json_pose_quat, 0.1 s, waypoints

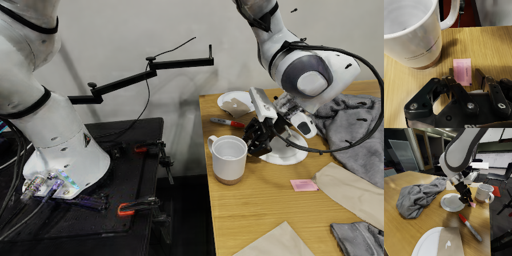R 469 56 13, -61 6 -79, 9 100 0, 46. Camera 327 -358 459, -2 78 -63, 99 -5 -9
{"arm": {"position": [0.469, 0.056, 0.013], "rotation": [0.323, -0.044, -0.945, -0.015], "gripper": 0.046}}

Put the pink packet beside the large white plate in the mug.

{"arm": {"rotation": [0.324, -0.046, -0.945, -0.014], "gripper": 0.044}}
